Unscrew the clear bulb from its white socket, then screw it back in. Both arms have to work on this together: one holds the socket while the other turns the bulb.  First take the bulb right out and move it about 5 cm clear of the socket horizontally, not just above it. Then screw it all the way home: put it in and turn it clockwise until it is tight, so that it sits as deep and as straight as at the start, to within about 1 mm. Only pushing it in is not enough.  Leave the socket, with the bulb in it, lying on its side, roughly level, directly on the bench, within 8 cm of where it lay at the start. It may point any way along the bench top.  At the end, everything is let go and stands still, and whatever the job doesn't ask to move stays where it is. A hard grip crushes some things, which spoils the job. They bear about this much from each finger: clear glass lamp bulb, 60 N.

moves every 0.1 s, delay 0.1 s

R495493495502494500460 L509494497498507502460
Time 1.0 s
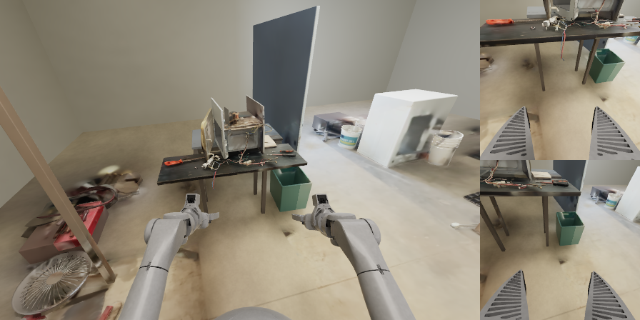C530 R574663408504565576600496498119e558603262 L459663412505565576600498496118e441603266 E500530

R489488491503488499460 L518489495495513505460
R488486488504485498460 L519485495494516507460
R488487488504485498460 L517484496495516507460
R489487487504485498467 L515484496495516507466
R488486487504484499490 L516484496495516507489
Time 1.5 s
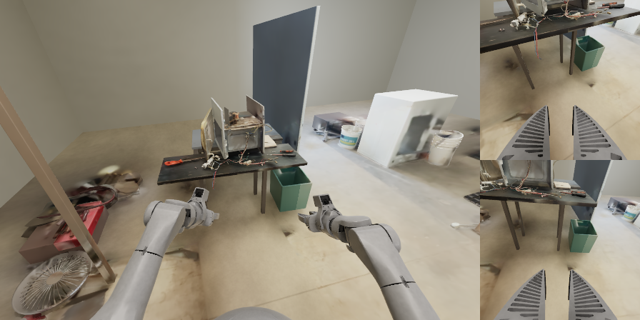C530 R569657404489561578598494519037e569605255 L469659408517572567596504472037e432598274 E500530

R488486487504484499500 L516483497495515507500
R489486488504485498500 L516483497495515507500
R489486488504485498500 L516482498495516507500
R489486488505485498500 L515482498495516507500
R490485489505485498500 L514481499495515507500
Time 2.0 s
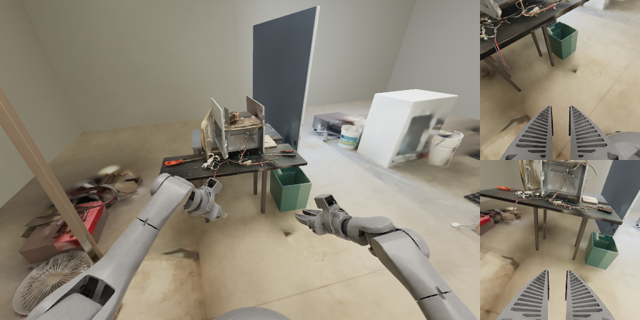C530 R561650398468556576589490544032e583604250 L481653403526580553583510445031e423587289 E500530

R489485488504485499500 L515481499495515507500
R491486489504486499500 L514480500495515506500
R491487488504486498500 L514480501496515506500
R490487488504485498500 L514479502496515507500
R490486489504485499500 L518478502496516506500
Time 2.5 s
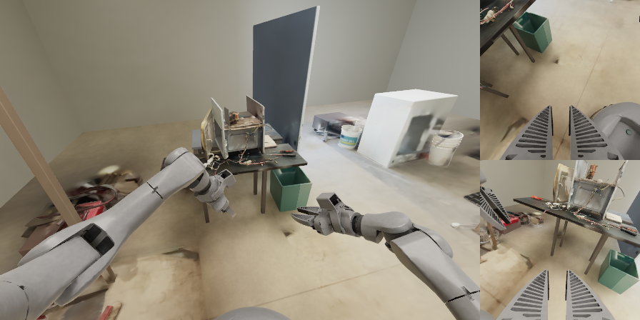C530 R554643393450552569574484565032e593601248 L491647399529589536562511422031e420569306 E500530

R491484491505485499500 L518476504496515506500
R490483491505486499500 L518477504496515506500
R490485491504487499500 L519477503497514505500
R491488492503488499500 L518479504498512503500
R492490494503490499500 L515483503498510503500
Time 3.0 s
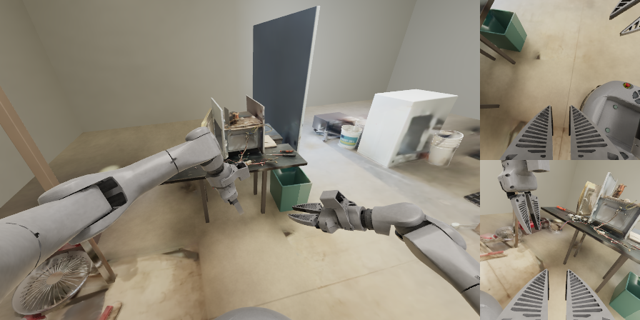C530 R549636387435549558555478580032e600597251 L500640396527594520538508408031e426550320 E500530

R496493498502495499500 L509489503499506502500
R496494498501496500500 L508490503500505501500
R494495496501495500500 L507493500499506502500
R495495496502495500500 L507493500499505502500e509480507
R496496497502496500500 L506493502500504501500e508480506
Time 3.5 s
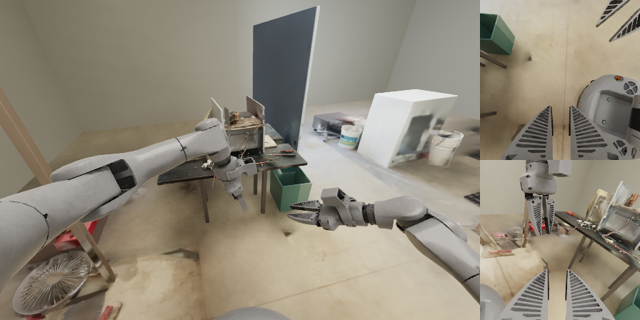C530 R546633386430548553547475585032e602596254 L504637395526596513527506404031e431542324 E500530

R496496497501496500500 L505492505501504501500
R496496497500497500500 L504493504500503501500
R497496498501497500500 L506494500499503501500
R496497497501497500500 L506495500499504501500
R497497498 L504496500500503501500
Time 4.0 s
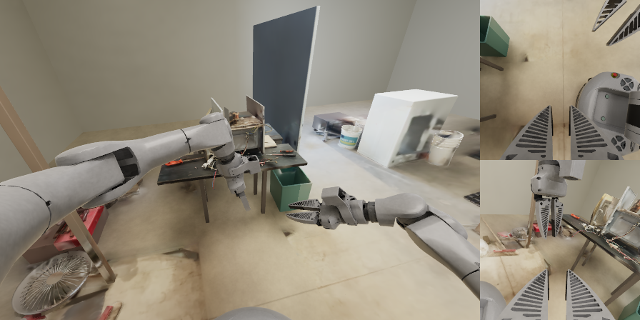C530 R545632384427547550542474587032e603595256 L507635395525596510522505402031e435536326 E500530

R498498499 L501497502e503490502
R498499499 Le502492501
R498499499 L499496504
R498499499 L499498502
L500499502
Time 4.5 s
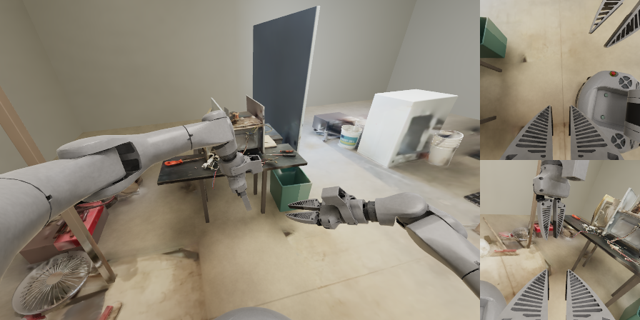C530 R545631384427547549541474587032e603595256 L507634395524597510520505402031e436533327 E500530

L500499501
B505499502
B510497503
B514496504
B518494504
B520493505
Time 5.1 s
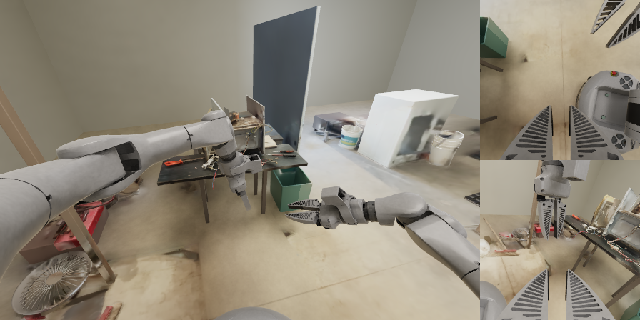C530 R545631385426547549541474587032e603595257 L507634396524597510520505402031e436533327 E500530

B521493505
B522493504
B522493504
B522493504
B522493504
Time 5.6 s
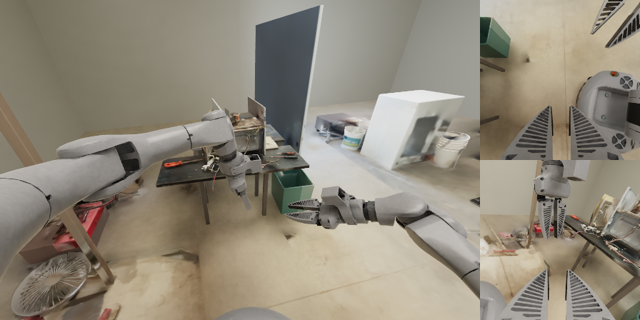C530 R545631382426547549541474587032e604594254 L508634393524597510520505402031e437532324 E500530

B522493505
B521493505
B521492505
B521492504
B521492504
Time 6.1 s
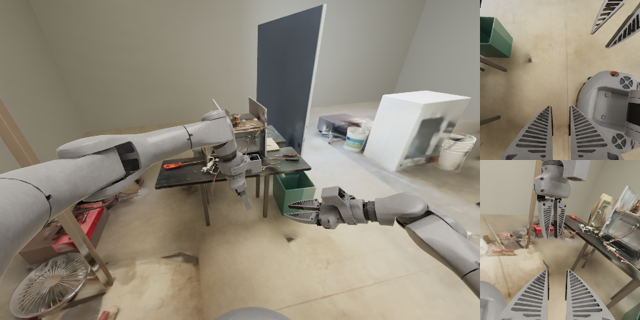C530 R542632382427547550542474587032e599595253 L505635393524597510519505402031e432533326 E500530

B522493504
B522493504
B522493505
B522493505
B521492504
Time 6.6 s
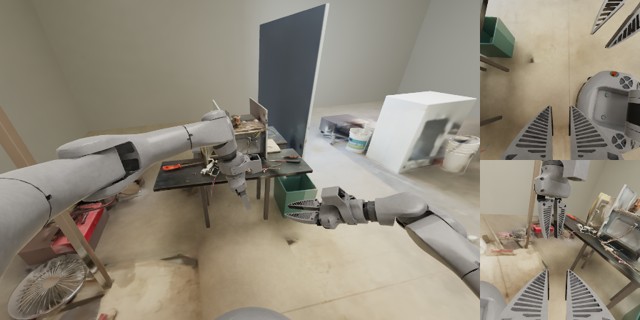C530 R542633384427547549541474587032e600597256 L505636395524597510520505402031e433535327 E500530

B521492504
B521492504
B521493505
B521493505
B522493505
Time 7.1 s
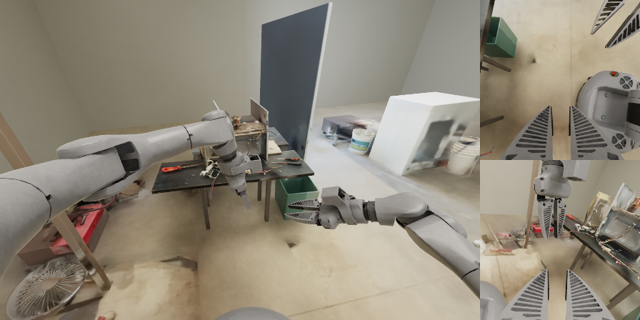C530 R543629382427547549542474587032e601593254 L506632393524597510519505402031e434531325 E500530

B522493504
B522492504
B522492504
B521492504
B521493504
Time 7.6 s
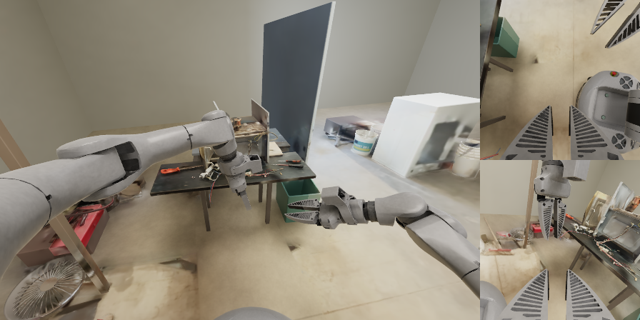C530 R543633383427547549542474587032e601597255 L506636394524597510519505402031e434535327 E500530

B521493504
B521493505
B521493505
B522492505
B522492504
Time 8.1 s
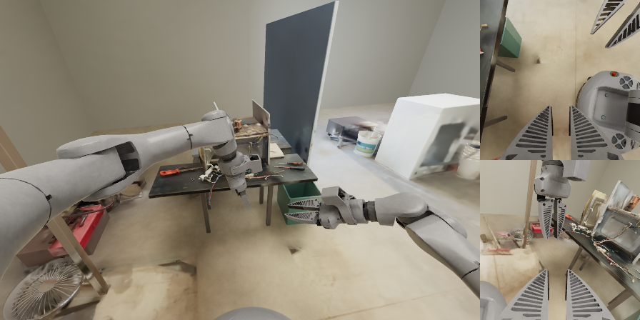C530 R542632384426547547539474588032e603595258 L505635395524597511522505403031e435533325 E500530

B522492504
B522492504
B521493504
B521493505
B521493505
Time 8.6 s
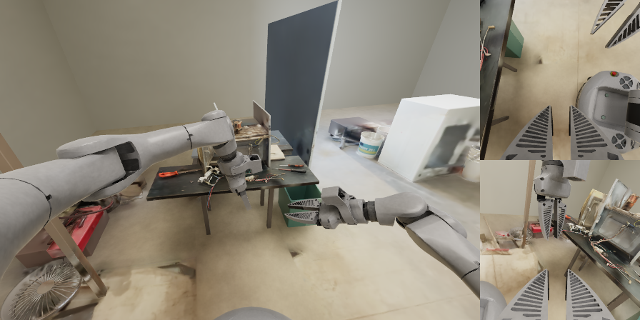C530 R540633379426547549541474587032e599597251 L503636390524597510520505402031e432535321 E500530

B521493504
B521492504
B521492504
B521492504
B522492505
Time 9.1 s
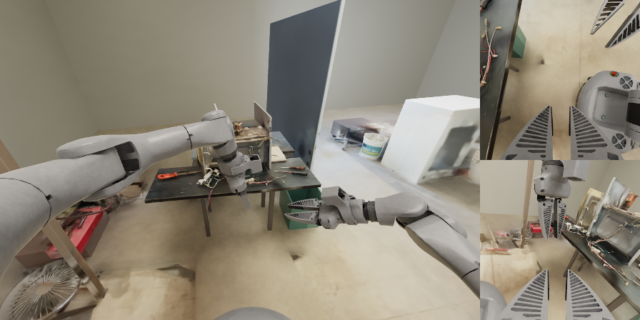C530 R543632383427547549541474587032e601595255 L506635394524597510520505402031e435534326 E500530

B522493505
B522493505
B522493504
B521493504
B521492504
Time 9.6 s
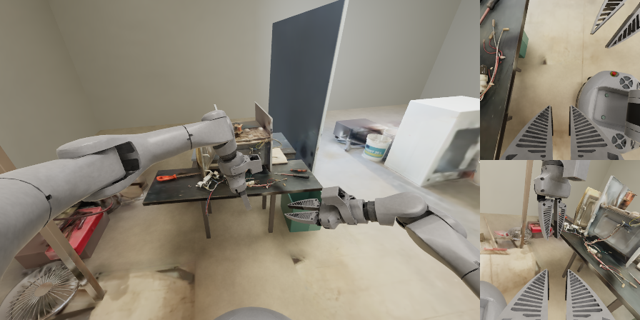C530 R541633382426547549541474587032e601596255 L504636393524597510520505402031e433534325 E500530

B521492504
B521492504
B521492505
B521493505
B521493505
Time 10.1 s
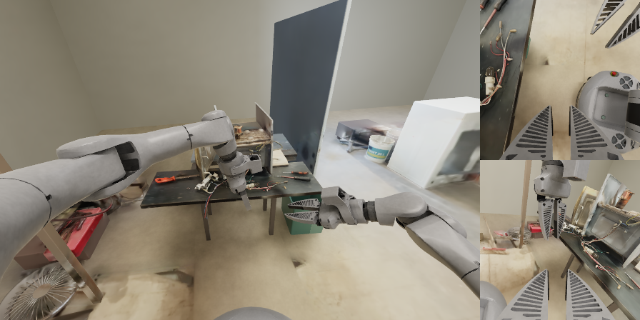C530 R538634383426547549541474587032e596598256 L501637394524597510520505402031e429536326 E500530

B521493504
B522493504
B522492504
B522492504
B522492504
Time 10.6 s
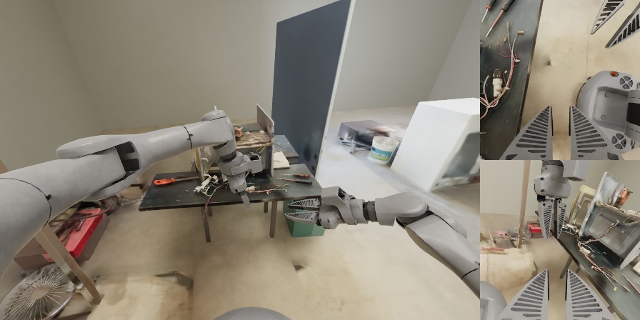C530 R540634382427547549542474587032e598597254 L503637393524597510519505402031e432535325 E500530

B521492505
B521492505
B521493505
B521493504
B521493504
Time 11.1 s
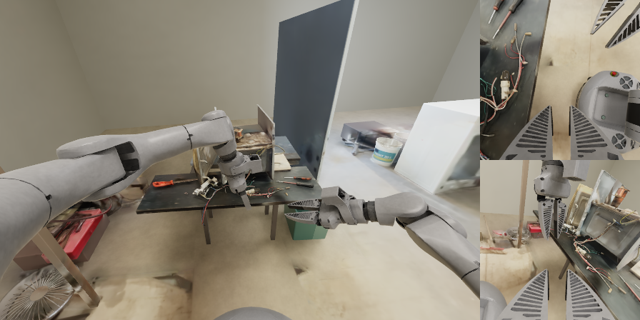C530 R545629382427547549541474587032e603593254 L507632393524597510520505402031e436531325 E500530

B521492504
B521492504
B521492505
B522492505
B522492504
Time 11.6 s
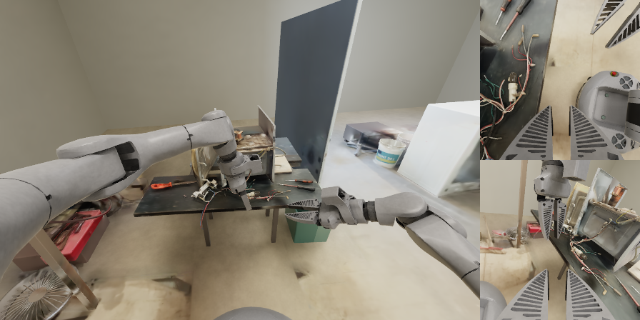C530 R540634382426547549541474587032e599597255 L503637393524597510520505402031e432536325 E500530

B522493504
B521493504
B521493504
B521493504
B521492505
